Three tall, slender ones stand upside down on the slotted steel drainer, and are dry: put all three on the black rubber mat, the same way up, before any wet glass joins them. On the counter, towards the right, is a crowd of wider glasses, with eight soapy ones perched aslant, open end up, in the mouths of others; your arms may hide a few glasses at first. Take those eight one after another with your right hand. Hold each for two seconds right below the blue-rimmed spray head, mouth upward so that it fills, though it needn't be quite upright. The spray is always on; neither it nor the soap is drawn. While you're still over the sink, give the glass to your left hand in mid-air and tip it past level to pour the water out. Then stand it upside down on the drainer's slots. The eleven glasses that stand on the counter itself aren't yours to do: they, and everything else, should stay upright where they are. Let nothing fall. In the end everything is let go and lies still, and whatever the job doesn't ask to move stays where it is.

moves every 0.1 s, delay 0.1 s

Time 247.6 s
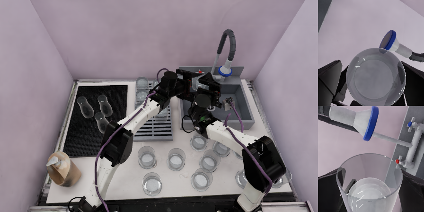C555 R562661400563495577527595484077 L552668404580523556492412548085

L499499501
L499499502
L499499501
L499499502
L499499502
L499499501
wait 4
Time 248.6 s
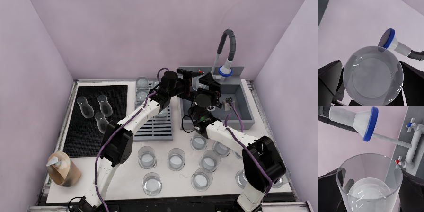C555 R562661400564495577527595483077 L552667404580522556491412547085

hold
L500502500
L500502500
L500502500500500501460
L499502500500500501460
L500502499500500501460
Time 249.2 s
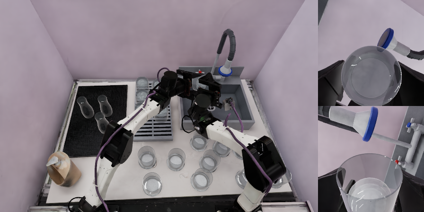C555 R562661400564496577527595483077 L552667404580521556491412546072

L500503499499500501460
L500503499499500501460
L499503500499500501460
L499503500
L500503500
L500503499
L500503499
R500500500500500500514 L499503500
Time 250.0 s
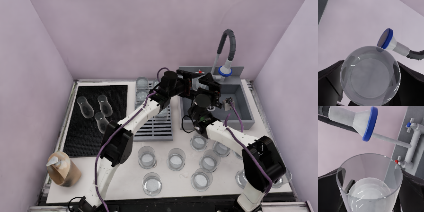C555 R562661400564496577527595483077 L552667404580521556491412546071

R500500500500500500510 L500503500
R500500500500500500509 L500503500
hold
hold
hold
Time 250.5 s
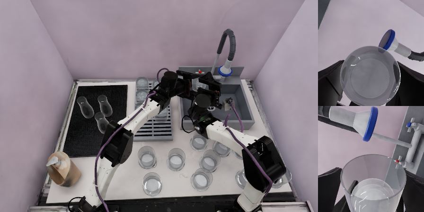C555 R562661400564495577527595484086 L552668404580522556491412547071

hold
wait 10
R498503497
R497507495498500499500
R492511482497500498500
R486516470496500497500
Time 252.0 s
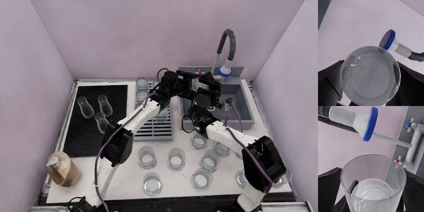C555 R562661399564496577527595483086 L552668404580523556492412548071

R484515457494500496500 L500497500
R487507450494500495500 L500490501503500497490
R496501457495502496500 L500484501504500496490
R509501458491503493500 L500482500504500495490
R517508458486503489500 L500482500504500496490
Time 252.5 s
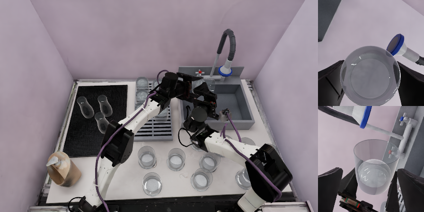C555 R556662386562496578529594482086 L552672404579527554495413550071

R518516461483502487500 L500483500504500496490
R520519461480502484500 L500486500504500498490
R521524462478501481500 L500488499505501500490
R520531466477501480500 L500490499505501501490
R522533470475500478500 L499491498510503505490
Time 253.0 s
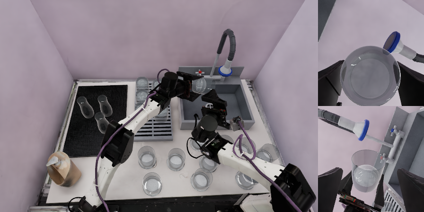C555 R564659372563498577536589473086 L552670404580524555494412547071

R523532476473499478500 L499491497514504509490
R523535488470498476500 L498491497519506513490
R524538499468497476500 L498491496521507515490
R524541508466497477460 L498496496522508518490
R524539511466497478460 L497503496521508519490
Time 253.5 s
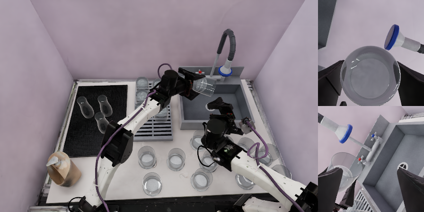C555 R572663365563504577551573455080 L553667403580521556504405530071

R523534510466496481463 L495507496520509520490
R524535507466496482489 L494511497520509521490
R526536503464496484493 L493513498519509521490
R527537499464496486500 L491514500519508521490
R528536495464497488500 L490516501519508521490
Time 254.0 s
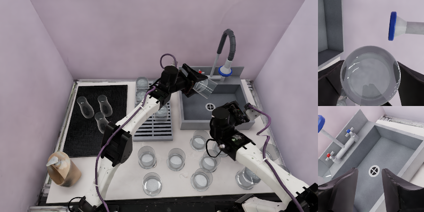C555 R582669370564517575562547437037 L552664402581521554524403502071

R529537490463497489500 L489519502519508522490
R530537485463497491500 L489519502519509522490
R530537482463497493500 L488518502519509521490
R530535477463497495500 L488517502519509521490
R529534474463497497500 L487517502518509521490
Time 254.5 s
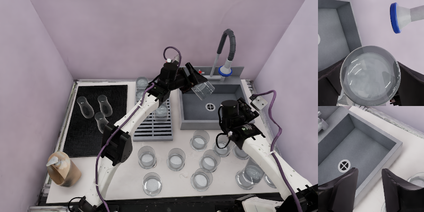C555 R594676368565536567565519427037 L550665402581523553542413474071

R528532469463497499500 L485514500519510521490
R527531465463498501500 L482513498519510521490
R525529460463498503500 L472512490519510521490
R523527457463498504500 L463508482518510521490
R520524455465498506500 L456502472519510519490
